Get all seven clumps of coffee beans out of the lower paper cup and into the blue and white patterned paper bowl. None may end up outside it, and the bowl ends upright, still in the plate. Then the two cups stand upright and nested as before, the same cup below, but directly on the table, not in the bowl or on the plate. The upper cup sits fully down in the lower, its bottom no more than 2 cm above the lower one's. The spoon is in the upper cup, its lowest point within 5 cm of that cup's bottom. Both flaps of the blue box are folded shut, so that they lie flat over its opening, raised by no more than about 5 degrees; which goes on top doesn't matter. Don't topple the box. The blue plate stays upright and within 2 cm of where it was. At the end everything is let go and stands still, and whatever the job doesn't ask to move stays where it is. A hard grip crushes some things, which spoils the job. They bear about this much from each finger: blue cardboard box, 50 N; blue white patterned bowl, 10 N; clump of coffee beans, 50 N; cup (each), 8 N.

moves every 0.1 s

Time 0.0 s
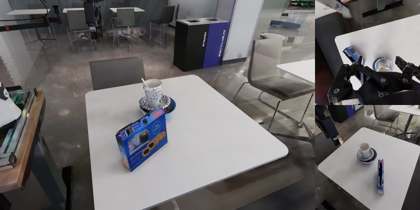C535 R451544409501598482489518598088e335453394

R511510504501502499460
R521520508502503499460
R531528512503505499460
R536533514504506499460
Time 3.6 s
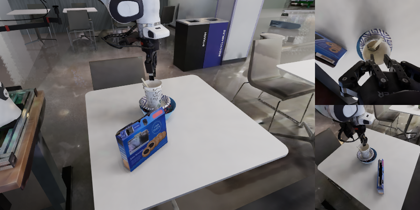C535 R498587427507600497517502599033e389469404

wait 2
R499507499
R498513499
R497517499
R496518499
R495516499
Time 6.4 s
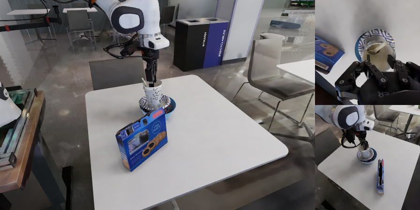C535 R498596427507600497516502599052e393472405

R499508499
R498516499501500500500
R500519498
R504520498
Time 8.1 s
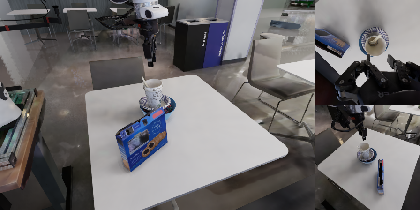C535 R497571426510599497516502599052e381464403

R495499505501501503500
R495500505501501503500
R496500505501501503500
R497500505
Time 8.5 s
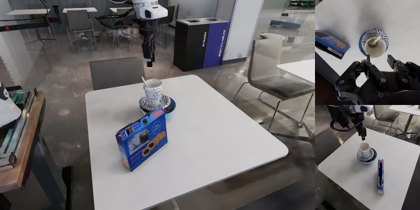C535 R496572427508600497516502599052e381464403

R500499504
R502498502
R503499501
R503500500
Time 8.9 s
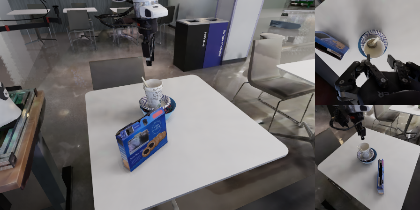C535 R496571428507600498516501599052e381464403

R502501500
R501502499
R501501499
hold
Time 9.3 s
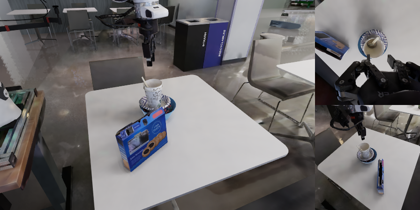C535 R496571428507600498516501599052e382464403

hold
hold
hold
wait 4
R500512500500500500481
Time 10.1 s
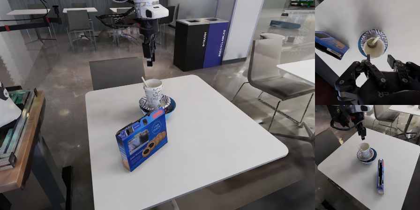C535 R496571428507600498517501599051e382465403

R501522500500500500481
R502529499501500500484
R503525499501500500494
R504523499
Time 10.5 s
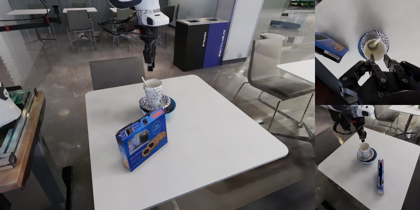C535 R496578427505600498517502599033e385466403

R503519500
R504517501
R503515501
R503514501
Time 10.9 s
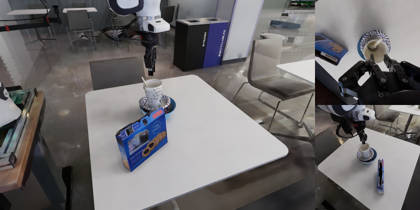C535 R497582427504600498517502599034e387468404

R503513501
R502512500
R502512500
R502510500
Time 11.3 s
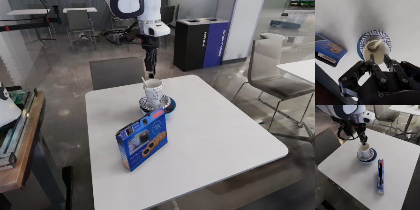C535 R497585427504600498517501599034e389469404

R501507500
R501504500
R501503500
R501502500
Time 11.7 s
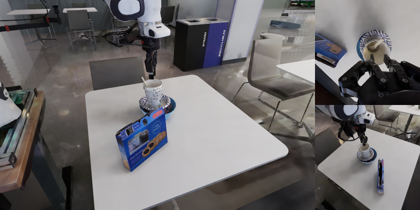C535 R498586427505600498517501599034e389469404

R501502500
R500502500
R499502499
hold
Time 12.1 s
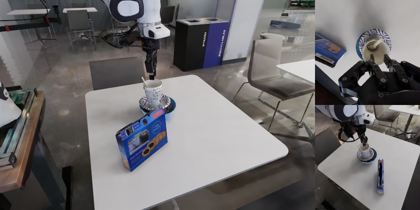C535 R498587427506600498517501599034e389469404

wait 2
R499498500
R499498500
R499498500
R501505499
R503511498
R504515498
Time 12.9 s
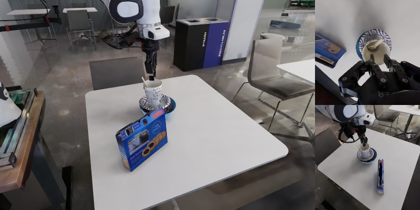C535 R498588427506600499517500599034e389469404

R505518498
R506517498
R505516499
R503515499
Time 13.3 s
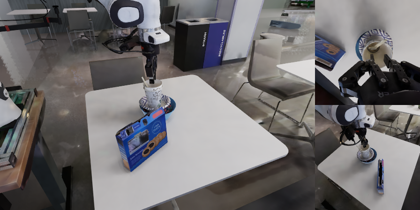C535 R498592427506600499517500599034e391471404

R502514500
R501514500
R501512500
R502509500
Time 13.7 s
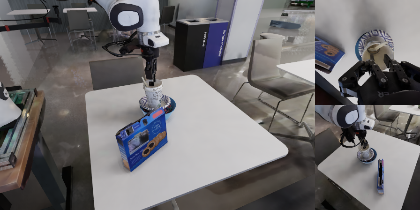C535 R498594427506600499517500599034e392471404

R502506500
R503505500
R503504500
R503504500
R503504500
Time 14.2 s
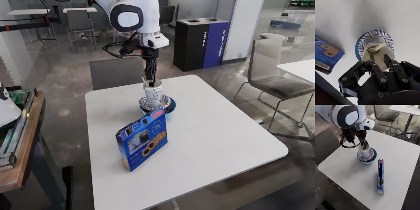C535 R497595427506600499517500599034e392471404

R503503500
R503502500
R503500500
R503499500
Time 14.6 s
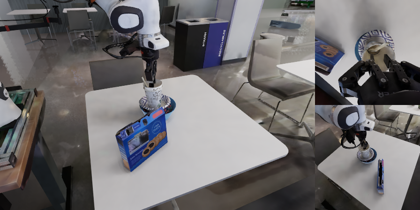C535 R498596427506600499517500599034e393472404

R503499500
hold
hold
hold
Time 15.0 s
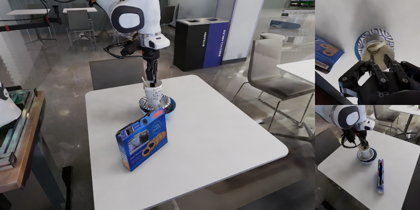C535 R499596427507600499516500599034e393472405

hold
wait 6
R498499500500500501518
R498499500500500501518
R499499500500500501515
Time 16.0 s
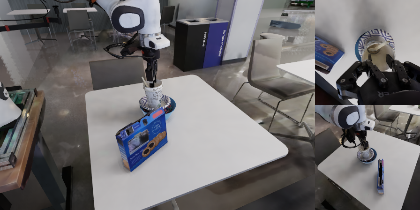C535 R498596427506600498516501599048e393472405

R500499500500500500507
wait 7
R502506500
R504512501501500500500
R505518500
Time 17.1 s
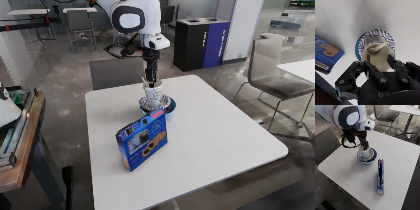C535 R498596427505600498516501599052e393472405

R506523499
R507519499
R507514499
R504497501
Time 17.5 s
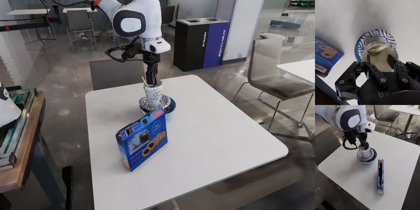C535 R498599427505600498517501599052e395474405

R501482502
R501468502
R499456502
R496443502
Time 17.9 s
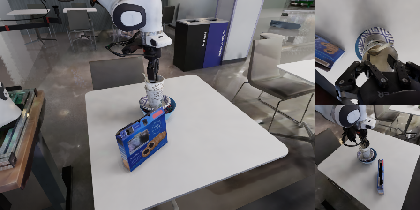C535 R500592427506600498517501599052e392472404

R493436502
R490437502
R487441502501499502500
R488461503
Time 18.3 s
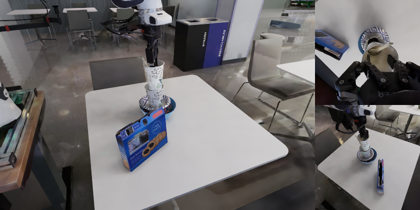C535 R499574426506600497517502599052e386467403

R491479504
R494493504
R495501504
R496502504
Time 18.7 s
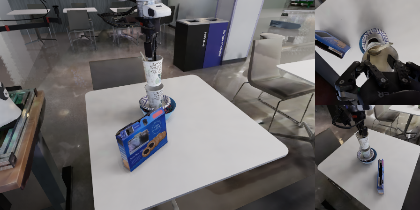C535 R498570426505600497517502599052e383465403

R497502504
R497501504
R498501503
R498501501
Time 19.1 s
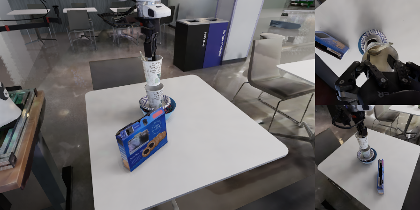C535 R497571428505600498516501599052e383465403

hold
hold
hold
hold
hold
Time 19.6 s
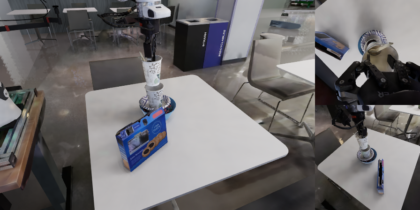C535 R497571427504600499516501599052e383465403

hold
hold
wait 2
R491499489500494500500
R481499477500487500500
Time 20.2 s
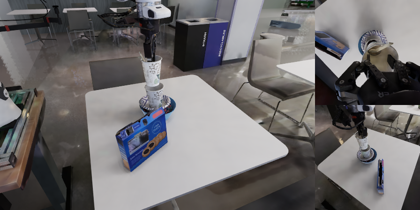C535 R496571426504600499513501599052e383465402

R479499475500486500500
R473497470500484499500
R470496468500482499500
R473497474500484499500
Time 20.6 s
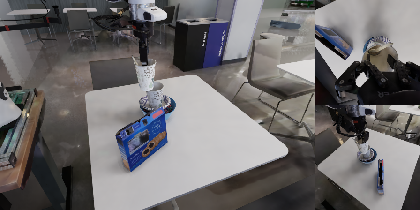C535 R489572417502600499496501600052e377462400

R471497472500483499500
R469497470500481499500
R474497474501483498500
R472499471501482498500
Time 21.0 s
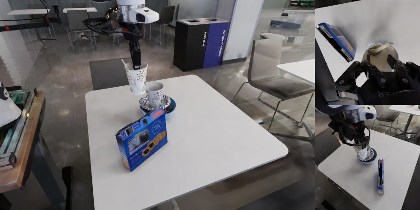C535 R481572409501600500478501598052e371459397

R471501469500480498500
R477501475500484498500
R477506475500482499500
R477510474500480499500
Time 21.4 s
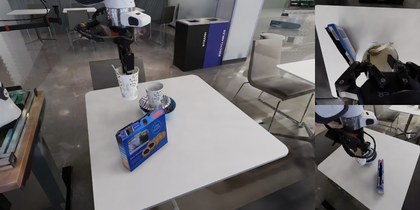C535 R474573401501600500460500592052e365457396

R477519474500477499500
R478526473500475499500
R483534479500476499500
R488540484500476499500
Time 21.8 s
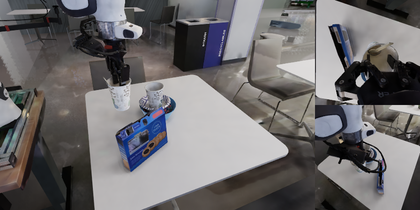C535 R467581394499600500439500579052e364456394

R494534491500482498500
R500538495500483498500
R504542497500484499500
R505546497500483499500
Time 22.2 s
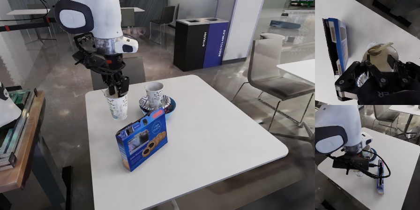C535 R464592393499600500425500567052e369458394

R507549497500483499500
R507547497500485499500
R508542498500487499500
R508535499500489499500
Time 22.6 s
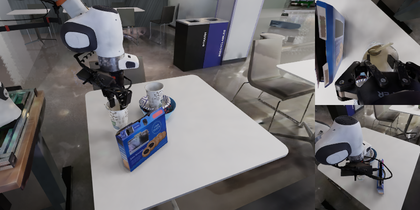C535 R464606392499600500416499554052e377462394

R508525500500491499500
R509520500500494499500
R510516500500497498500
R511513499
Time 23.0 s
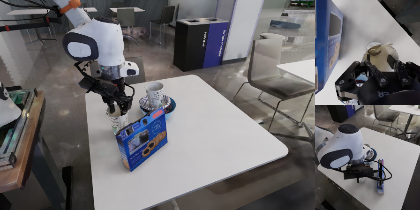C535 R463611392498600500413498550052e382464394

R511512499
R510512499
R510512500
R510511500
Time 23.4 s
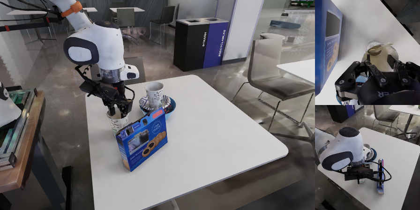C535 R463615392499600500413499549052e384465394

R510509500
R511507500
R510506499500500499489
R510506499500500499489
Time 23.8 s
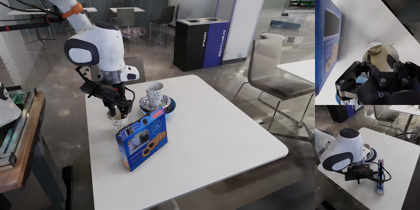C535 R464615392499600500413499549050e385466394

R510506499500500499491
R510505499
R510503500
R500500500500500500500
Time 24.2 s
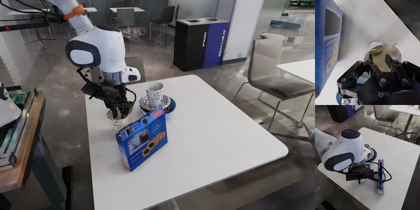C535 R465617392499600500413499549041e386466394

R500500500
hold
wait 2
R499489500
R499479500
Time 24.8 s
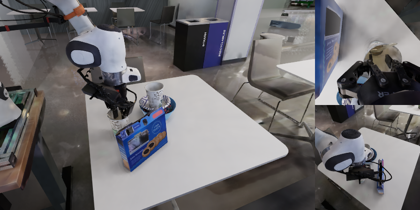C535 R465616392499600500413499549041e385466394

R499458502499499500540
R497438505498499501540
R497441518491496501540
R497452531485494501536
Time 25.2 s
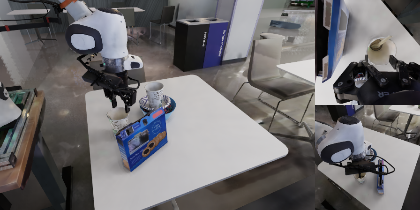C535 R467604394499600497411501547065e379462395

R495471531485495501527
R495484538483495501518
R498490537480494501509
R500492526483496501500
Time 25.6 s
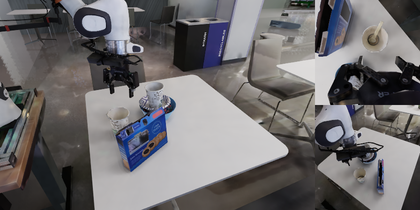C535 R466599404499599483408506539088e375461399

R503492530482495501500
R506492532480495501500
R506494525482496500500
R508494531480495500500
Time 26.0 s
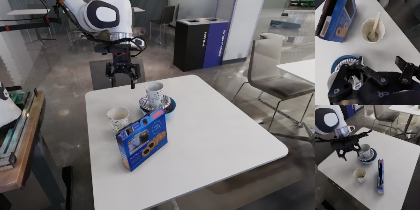C535 R467596416500594466405511530088e378463405

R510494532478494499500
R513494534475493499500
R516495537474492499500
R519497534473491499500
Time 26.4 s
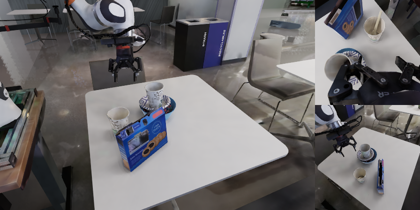C535 R468595427503585447403514518088e383467413

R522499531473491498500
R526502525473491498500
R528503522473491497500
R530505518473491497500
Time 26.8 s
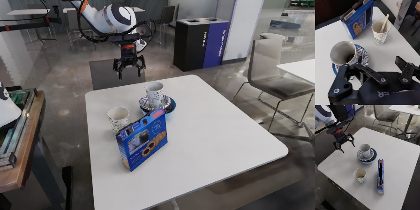C535 R472596435509570429401515502088e390476424

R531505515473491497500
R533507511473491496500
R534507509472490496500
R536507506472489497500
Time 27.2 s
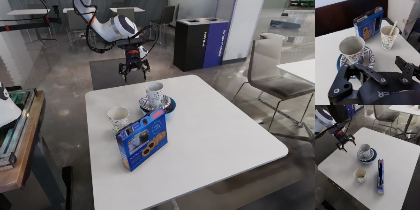C535 R479600438517551416402514489088e396489434

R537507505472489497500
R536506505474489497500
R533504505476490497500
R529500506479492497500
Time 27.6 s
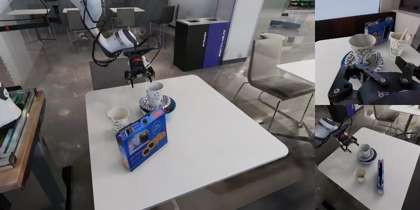C535 R485604438525533409403509477088e399502442

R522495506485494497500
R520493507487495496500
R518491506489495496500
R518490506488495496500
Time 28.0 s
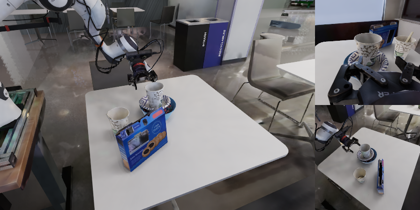C535 R490607438529522407404506471088e400512446

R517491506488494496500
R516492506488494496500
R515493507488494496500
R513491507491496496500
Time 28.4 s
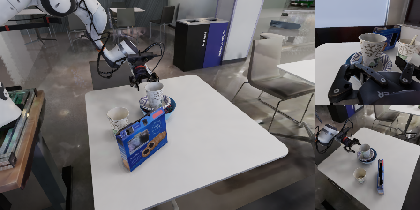C535 R492608438533515407406503467088e401516448

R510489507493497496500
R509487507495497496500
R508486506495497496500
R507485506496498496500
